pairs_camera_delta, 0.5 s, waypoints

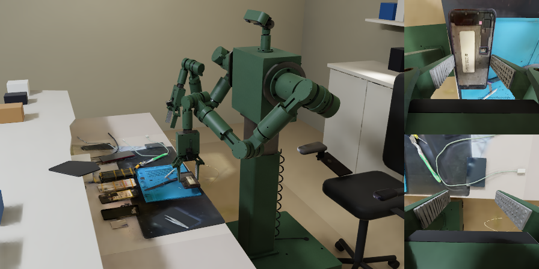R -174 -49 2313, -27 93 23, -33 -32 89, 85. L -60 191 1857, 0 94 35, -96 10 -27, 70. Camera 860, 0 -94 -34

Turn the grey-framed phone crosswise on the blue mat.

L: position x=+1 y=+10 z=+3 rotation rx=+0.0 ry=-0.1 rz=+0.0 grip=-10
